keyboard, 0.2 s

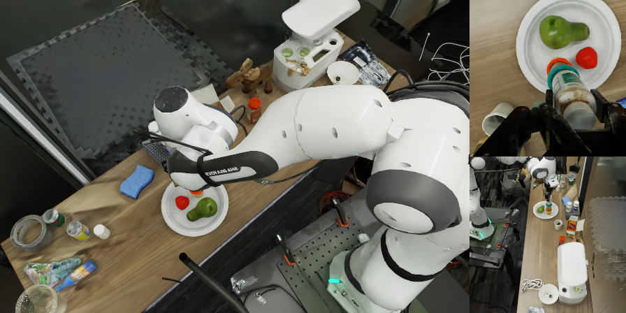R -130 872 401, 0 100 -1, -91 0 -41, 43. Camera 1046, 0 89 46, 100 1 0

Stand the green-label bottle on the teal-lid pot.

> f5 w1 x40
